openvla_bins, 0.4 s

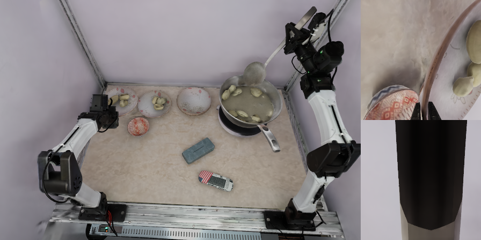R 399 -340 735, -37 -90 22, 91 -31 26, 9. L -319 -17 1000, 5 -6 100, -3 -100 -6, 5. Camera 965, -1 -54 -84

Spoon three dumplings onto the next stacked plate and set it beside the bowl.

128 128 128 128 128 128 0 125 135 140 128 125 125 0
